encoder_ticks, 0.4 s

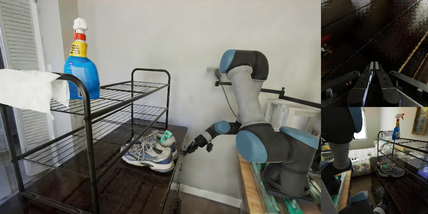R joints -247 -47 129 -138 -36 111, 444 -190 -85, 61 62 -50, -5 65 76, 1. Camera 308 691 447, 33 -91 -26, -94 -35 5
-758,1508,3512,480,1633,3314,1

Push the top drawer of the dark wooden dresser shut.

-752,1519,3509,468,1655,3329,0
